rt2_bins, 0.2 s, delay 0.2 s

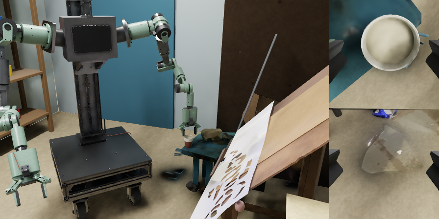R 732 -400 258, 74 5 -67, 4 -100 -3, 75. L 198 580 91, 0 1 -100, -19 -98 -1, 74. Base. Camera 1708 -364 920, -84 42 -34, 45 89 0

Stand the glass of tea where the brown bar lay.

0 128 128 128 128 128 128 0 128 128 119 128 128 128 1 128 128 128
